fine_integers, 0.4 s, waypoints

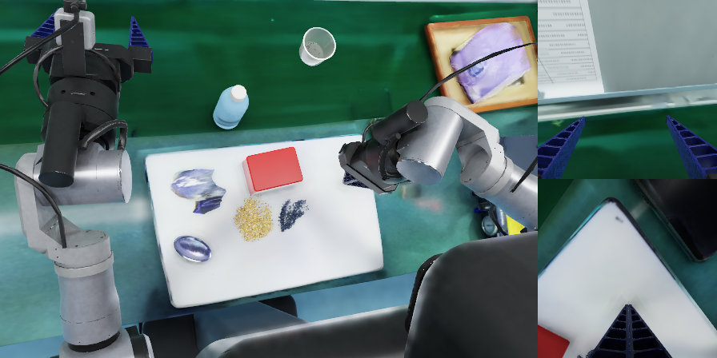R 266 -219 12, 1 0 -100, -64 -76 0, 3. L 532 227 176, 94 -13 -30, -13 -99 3, 103. Camera 168 185 850, 13 -27 -95, -13 -96 26
26609,-21948,1208,-29482,10759,-72,259,53171,22710,17614,24549,-1325,17935,10340

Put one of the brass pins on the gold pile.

26307,-21743,3040,-29500,10783,-35,0,53171,22710,17614,24549,-1325,17935,10340
